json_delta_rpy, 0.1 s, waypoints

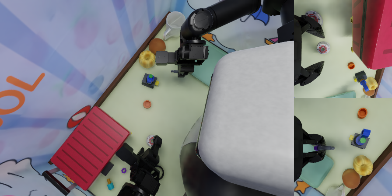R 240 -247 92, 7 -10 -99, 56 -82 12, 14. L 169 111 56, 22 -42 -88, -18 -90 39, 82. Camera 200 85 871, 12 -17 -98, -82 -58 0

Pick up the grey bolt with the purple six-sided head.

{"right": {"position": {"x": -0.1, "y": 15.4, "z": 0.8}, "rotation": {"roll": 2.2, "pitch": -2.5, "yaw": 0.3}, "grip": 0.00}, "left": {"position": {"x": -15.7, "y": 17.8, "z": -1.8}, "rotation": {"roll": 0.4, "pitch": 0.1, "yaw": -0.6}}}
